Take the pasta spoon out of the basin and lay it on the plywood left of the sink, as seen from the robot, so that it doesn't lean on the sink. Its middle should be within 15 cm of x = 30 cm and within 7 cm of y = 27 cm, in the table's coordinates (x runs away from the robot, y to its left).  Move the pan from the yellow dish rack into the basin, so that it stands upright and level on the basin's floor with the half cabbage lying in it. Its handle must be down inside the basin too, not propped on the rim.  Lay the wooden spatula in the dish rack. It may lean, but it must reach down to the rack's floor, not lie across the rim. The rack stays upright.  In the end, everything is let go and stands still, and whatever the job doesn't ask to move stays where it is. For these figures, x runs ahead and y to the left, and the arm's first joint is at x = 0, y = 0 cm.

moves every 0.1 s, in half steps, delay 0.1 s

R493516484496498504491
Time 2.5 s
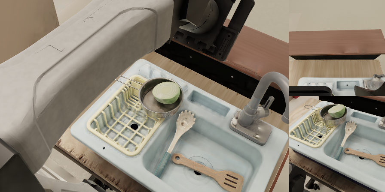C553 R527593349541567562583502444074

R486532471491496509491
R474562444483494515481
R462592418473490522490
R451616401466488528481
R445622398464486531500
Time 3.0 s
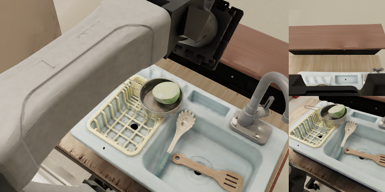C553 R524601341536573558583503445047

R441618398464486531485
R439616398466484530500
R441610402466486530490
R441608402468486528500
R446592416472486526500
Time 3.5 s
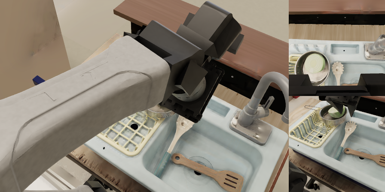C553 R518618325523586546585505448028

R451578427478488524500
R465550454485490517500
R474530472491492511500
R479518483495494508500
R481516485495496508500
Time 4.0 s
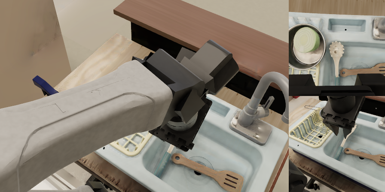C553 R513627316514591538587507452026

R481518485495498508500
R481518485495498508500
R483516487495500508500
R487510491496500506500
R494504494
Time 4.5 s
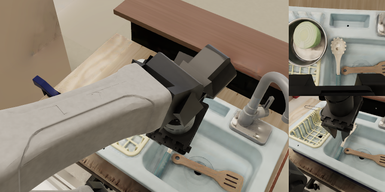C553 R511629315511592537588508452026

hold
hold
hold
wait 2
R502516498
R502532494
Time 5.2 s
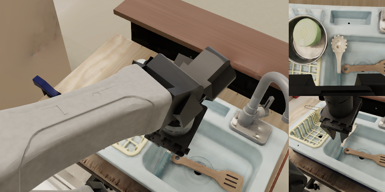C553 R510630314510593536587509452026

R502548494
R506554500
R513548511504500494500
R519542517506500494500
R522534521506500494500
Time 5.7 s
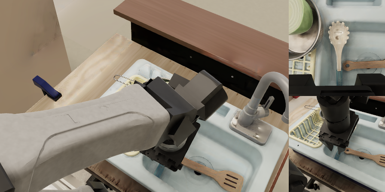C553 R508640311507594533587510452026

R519530519506500494500
R517524519506498494500
R515522517506498494500
R513514515506498496500
R511506515504498496500
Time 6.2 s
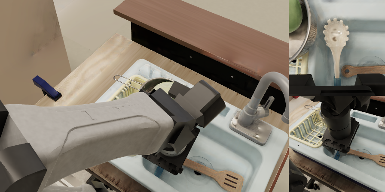C553 R509646312508594534587510452026

R511502513
R509500511
R509500509
R507500510
R507500508
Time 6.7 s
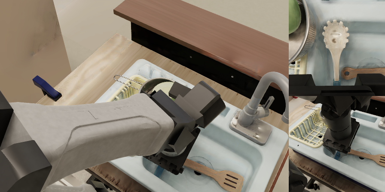C553 R510646312509593535587510452026

R506498506
R504498504
R502498504
R502498502
hold
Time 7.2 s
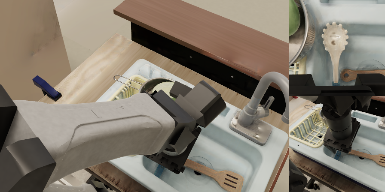C553 R510646313509593536587509452026

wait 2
R502498502500502500474
R502498502500502498474
R502498502500500498486
R504498500500500498489
R504498500500502498489
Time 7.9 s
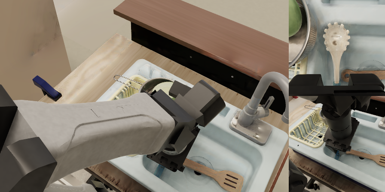C553 R510646313509593536588510453012

R504498500500502498489
R512484495
R521472490502506498490
R530442498
R534422504
R516398523496498502490
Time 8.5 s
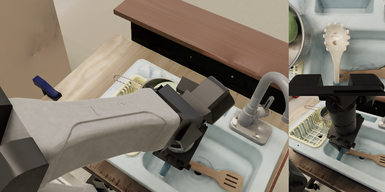C553 R514641314513592536586508450012

R492390535492496507490
R445400538485498511490
R406416537479502516490
R378446537475508518490
R374466537473512518490
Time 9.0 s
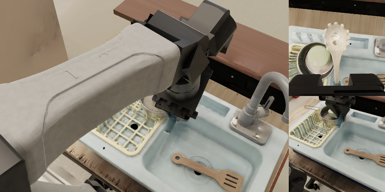C553 R512618327513591539590505456012

R377488545471516514490
R385502552473520512490
R392514562476520508490
R401522569480520503490
R409540577482520503490
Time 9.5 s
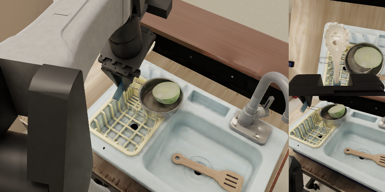C553 R486615342506596526590506458012

R418552582484518501490
R434574583486516501490
R444588586488514501490
R458604583492512501490
R464612583494508502490
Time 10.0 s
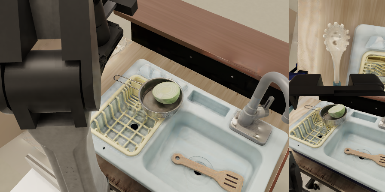C553 R470631360506599512588501453012

R473612568498506502490
R478608558500504502490
R483586539
R486568529
R491540519
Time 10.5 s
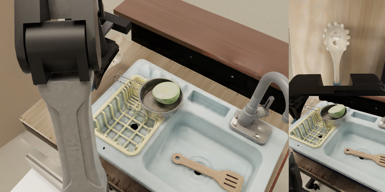C553 R466650368506599509587499451012

R495524508
R498518496
R499516490
R499516486494502500490
R499516484492502501490
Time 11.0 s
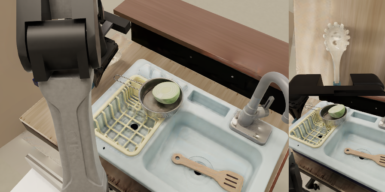C553 R465652372506599513587502451012

R499516484492502501490
R499514484494500500490
R499508488
R498502494
R498496502
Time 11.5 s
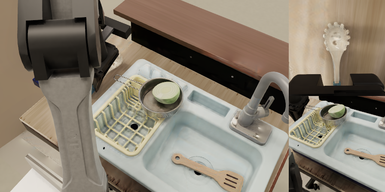C553 R465654370506599510587500450012

R498496502
R498496502
R498496502
R498496502
R500496502
R500496502
R500496502
hold
hold
R500498502500500500523
R500498502500500500523
R500498502500500500521
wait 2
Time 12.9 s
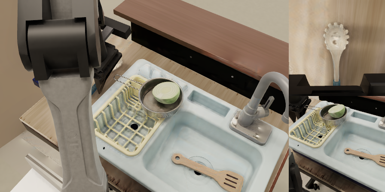C553 R465654370506599510587500450035

hold
hold
hold
R499476492504508498500
R499454484506516496500
R500414466510530493500
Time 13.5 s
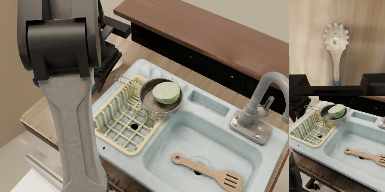C553 R465653370506599510586500449034

R504382450515540489500
R519370428515552485500
R532376416513560483500
R553398402509568479500
R568416391502572478500
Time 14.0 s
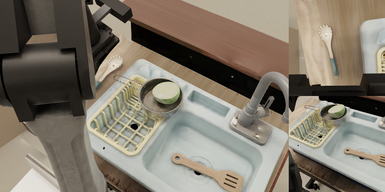C553 R465629362514597521571505430034

R588438382500574478500
R600450377498574476500
R618472375496574476504
R622484379496572476500
R624504385496568476505
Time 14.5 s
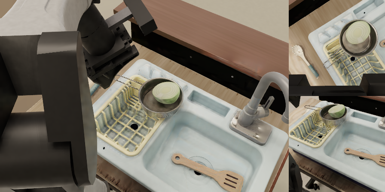C553 R480615343532593516536504407036

R625514391496566476500
R625528401494562476500
R624536409494558476500
R623546419494554474500
R623552429496550474500
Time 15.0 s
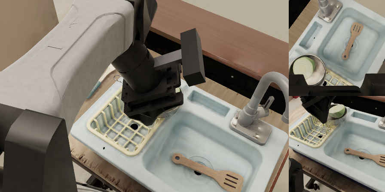C553 R503618323545589495493498400038

R624558441498546474500
R625562447498542474500
R610558462496534476500
R594554471496526478500
R563532488499514482500
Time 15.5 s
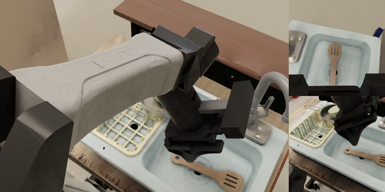C553 R525630310550583475460497409038

R538516493501506486500
R520508497499502490500
R512508493498500494500
R507510489
R505510488
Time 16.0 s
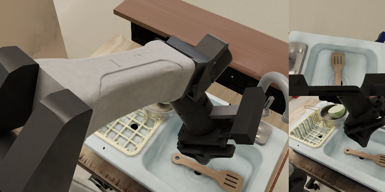C553 R530632311554581476458501409038

R503510488
R501506490
R502502496
hold
hold
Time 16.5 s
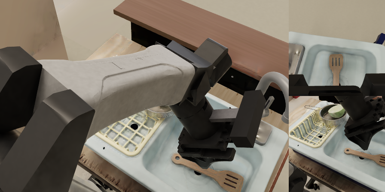C553 R530633310554580474458499409038

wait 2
R500516498
R500532498
R502548498
R504554500
R510548505
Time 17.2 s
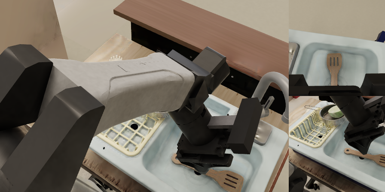C553 R529639308553580472457497410038

R513540509
R515532513506498496500
R513528513506498496500
R513524511
R511522509
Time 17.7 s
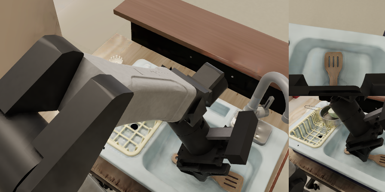C553 R531646308554580473457498410038

R507512510
R505506508
R503504508
R503504508
R503504508
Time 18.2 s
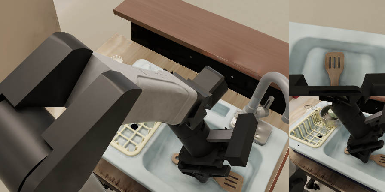C553 R531648308554580473458498409038

R503504508
R503504508
R503504508
R503504508
R503504508
R503504508
R503504508
R503504508
R503504508504500500462
R503504508504500498461
R500504506502500500474
R498504504502500500482
R498504504500500500482
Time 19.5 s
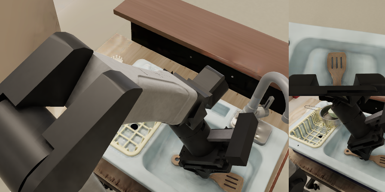C553 R532648309555579474458499409019

R498504504500500500482
R490482501502500504490
R482458497505500508490
R460422503507500516490
R445386514509498519490
R424370527514498523490
R400376529512498529490
R367404523507498536490
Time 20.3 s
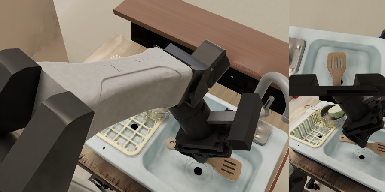C553 R525630314551584482460504408019

R351424521503500540490
R341444525503502540490
R344452529505508538490
R348468537505510536490
R355480542504512534490
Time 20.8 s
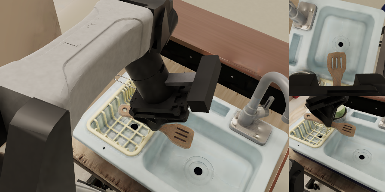C553 R501620323536592488466501406019

R371498543504512532490
R389506542506514532490
R428520529508514530490
R457532521512510527490
R481540511512508523490
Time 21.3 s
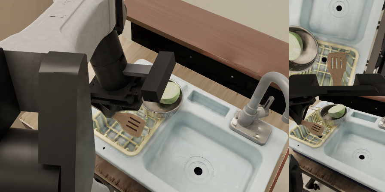C553 R480624332518598490465497406019

R490544505509504519490
R495532508509500513490
R495526512511498509490
R495518510509496507490
R495516508506498506490
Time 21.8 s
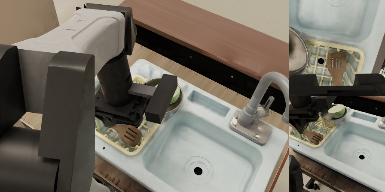C553 R480633331512599491463497407019

R494508506504498506490
R494500504
R496496502
R496494500
R496494500
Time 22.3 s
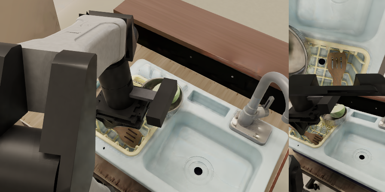C553 R480635332511599493463498407019

R496494500
R496494500
R496494500
R496494500
R496494500
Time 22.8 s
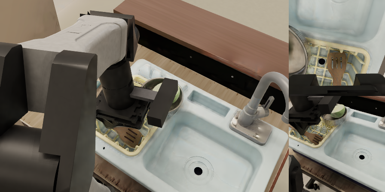C553 R480635332511599493463497407019

R496494500
R496494500
R496494500
R496496500500500500516
R498496500500500500516
R500496500500500498515
R504496502
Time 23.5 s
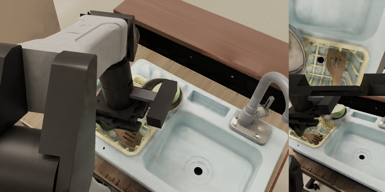C553 R479635332508599493463496407035

R506498504
R506498504
R506500502
R504500502
R514482499499504492500
R524462498497506488500
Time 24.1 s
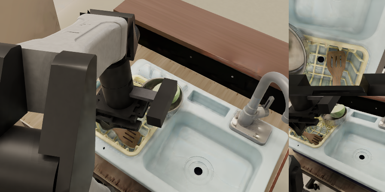C553 R479634332508599493463496407034

R546436499495512482500
R564422495492518476500
R586430492486524473500
R599446487480528471500
R591474486476526478500
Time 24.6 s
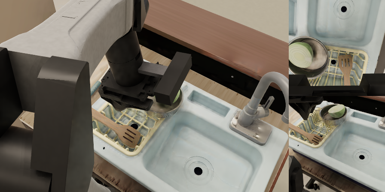C553 R491618336521598494453504412034

R579492486475522482500
R547504485479514489500
R525506486485508493500
R511508487490504497500
R507508489492502499500
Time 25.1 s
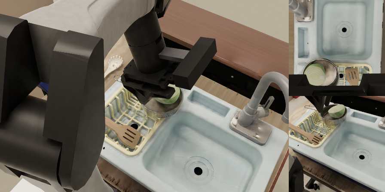C553 R500616336527595484446501416034

R505508492494502498500
R506510494
R506510496
R504508496
R502506496
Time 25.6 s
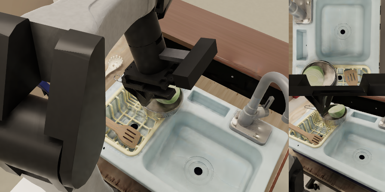C553 R500617335528594482445500416034

R500504496
R498504498
R498504498
R498504498
R498502496
R498502498
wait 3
R498514498
R498528496
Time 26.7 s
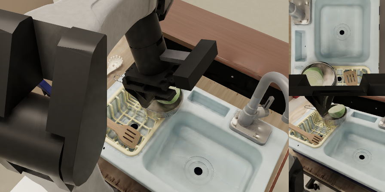C553 R500617334528594481445499416034

R500538498
R502538506
R505532516508500499500
R507530518508500497500
R507526520508500497500
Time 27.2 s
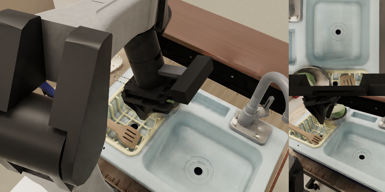C553 R500625332527594478445496417034

R507526518506500500500
R505524516
R505522514
R505514512
R505508512
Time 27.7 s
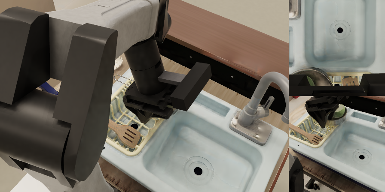C553 R500630333527594479445497417034

R505502512
R503502510
R503502508
R503502508
R500500506
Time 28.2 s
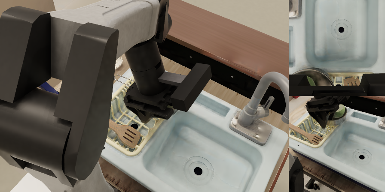C553 R501630334528594480445498417034

R500500504
hold
hold
hold
hold
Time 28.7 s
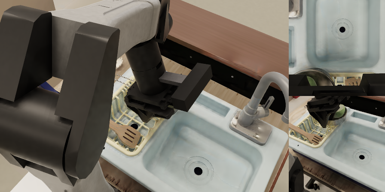C553 R501630334528594480445499417034

R498498502502498500466
R498498502502500500466
R498498502502500500479
R498498498500500500494
R498500498500500500494
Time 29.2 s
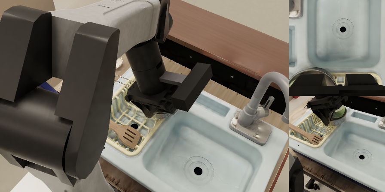C553 R501630334528594481445499417006

R498500498500500500494
R501486492
R505472488500502500494
R516460465500508500494
R526448444502516500494
R537454421504524500494
R539466405504528500494
